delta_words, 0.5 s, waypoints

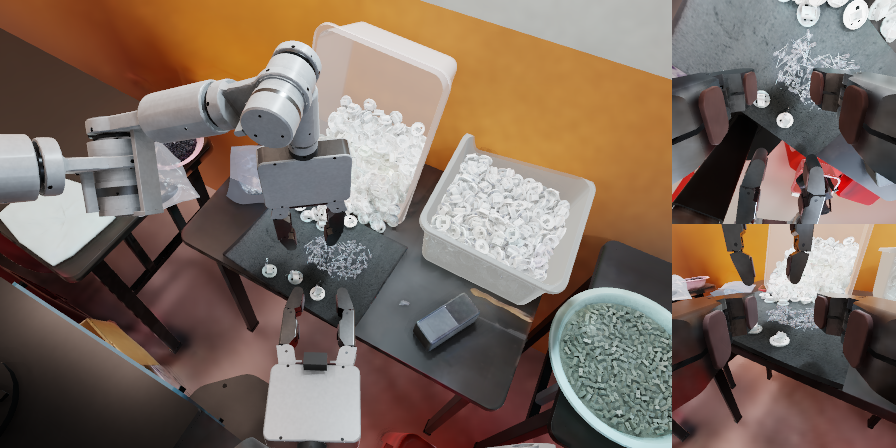R -29 847 364, 3 18 98, 100 3 -3, 74. L -50 837 490, -1 100 0, 99 1 11, 71. Camera 932, 0 85 53, 100 0 0

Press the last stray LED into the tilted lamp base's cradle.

R left 2 up 11 near 54 tipnear 1 open 27 L left 9 up 32 away 11 tipaway 0 open 30
